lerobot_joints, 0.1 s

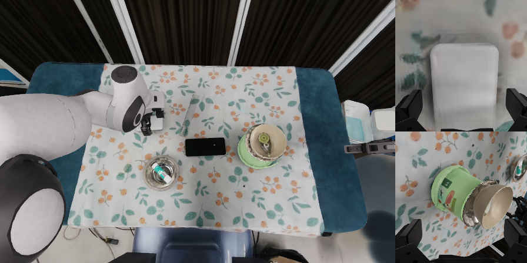R joints 4 11 -46 -120 43 93 61, 442 -433 253, 10 70 -70, -28 70 66, 85. L joints 8 34 -12 -116 13 149 24, 596 204 24, 0 0 -100, -99 -13 0, 85. Camera 251 -2 828, 36 1 -93, 4 -100 1
{"right_j1.pos": 3.6, "right_j2.pos": 10.8, "right_j3.pos": -45.9, "right_j4.pos": -119.7, "right_j5.pos": 43.2, "right_j6.pos": 93.5, "right_j7.pos": 61.2, "right_grip.pos": 100, "left_j1.pos": 8.0, "left_j2.pos": 33.8, "left_j3.pos": -11.9, "left_j4.pos": -115.9, "left_j5.pos": 12.9, "left_j6.pos": 148.5, "left_j7.pos": 24.3, "left_grip.pos": 100}

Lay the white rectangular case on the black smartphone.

{"right_j1.pos": 3.6, "right_j2.pos": 10.8, "right_j3.pos": -45.9, "right_j4.pos": -119.7, "right_j5.pos": 43.2, "right_j6.pos": 93.5, "right_j7.pos": 61.2, "right_grip.pos": 100, "left_j1.pos": 7.9, "left_j2.pos": 33.8, "left_j3.pos": -11.8, "left_j4.pos": -115.9, "left_j5.pos": 12.7, "left_j6.pos": 148.5, "left_j7.pos": 24.6, "left_grip.pos": 53}
